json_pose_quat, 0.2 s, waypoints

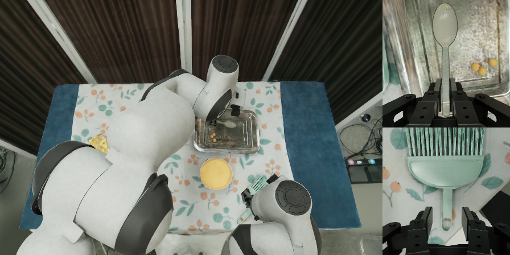R 318 -158 85, 0 0 -100, -63 -78 0, 34. L 630 17 61, -2 2 -100, -100 0 2, 8. Camera 221 25 911, 39 7 -92, 17 -98 -1
{"right": {"position": [0.318, -0.158, 0.085], "rotation": [0.002, -0.943, 0.333, -0.001], "gripper": 0.034}, "left": {"position": [0.630, 0.017, 0.061], "rotation": [0.000, 0.706, -0.708, -0.013], "gripper": 0.008}}

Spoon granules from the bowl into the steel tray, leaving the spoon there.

{"right": {"position": [0.317, -0.158, 0.085], "rotation": [0.000, -0.943, 0.332, -0.002]}, "left": {"position": [0.634, 0.001, 0.033], "rotation": [0.062, 0.702, -0.707, 0.057], "gripper": 0.000}}
